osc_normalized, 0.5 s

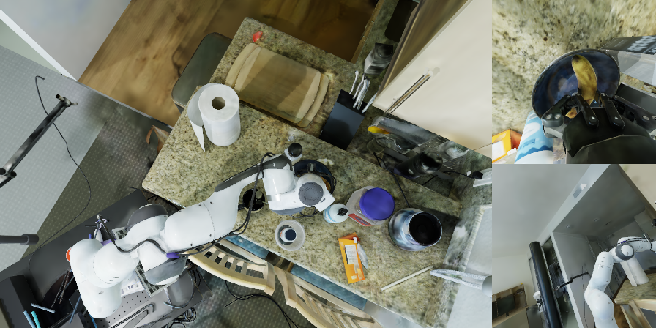R 808 -109 54, 31 14 -94, 58 75 31, 34. Camera 477 -153 1274, 12 18 -98, 84 -54 1

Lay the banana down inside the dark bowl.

[0.000, 0.000, -0.018, 0.000, 0.000, 0.000, 0.22]
